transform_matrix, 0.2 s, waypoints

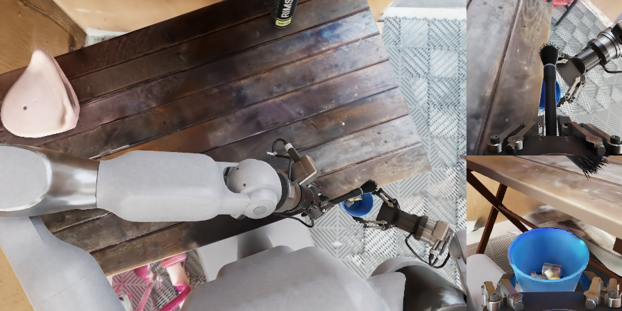R 81 -320 -91, 59 61 -53, 72 -70 0, 75. L 119 -221 59, -35 -59 -73, -87 -8 49, 15. Camera 239 -29 800, 9 -1 -100, -33 -94 -2
right matrix: 0.368 0.718 0.590 0.081 0.381 -0.696 0.609 -0.320 0.848 0.001 -0.530 -0.091; gripper: 0.075
left matrix: 0.348 -0.869 -0.353 0.119 -0.802 -0.081 -0.591 -0.221 0.485 0.489 -0.725 0.059; gripper: 0.015

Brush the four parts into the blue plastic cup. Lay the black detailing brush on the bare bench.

right matrix: 0.369 0.720 0.588 0.082 0.380 -0.694 0.612 -0.320 0.849 -0.002 -0.529 -0.091; gripper: 0.033
left matrix: 0.345 -0.872 -0.348 0.128 -0.801 -0.080 -0.594 -0.221 0.490 0.484 -0.725 0.070; gripper: 0.000
